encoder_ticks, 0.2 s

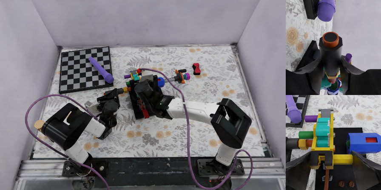R joints 56 101 66 7 39 19, 346 42 167, 90 23 -36, 25 -97 -1, 71. L joints -33 95 17 58 -42 -104, 355 183 96, 95 19 -25, 24 6 97, 30. Camera -181 24 963, 51 2 -86, 0 -100 -2
2689,3193,2795,2133,2486,2268,71,1676,3123,2239,2705,1568,863,30

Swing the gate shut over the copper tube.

2688,3206,2800,2091,2473,2293,64,1676,3123,2239,2705,1568,863,16
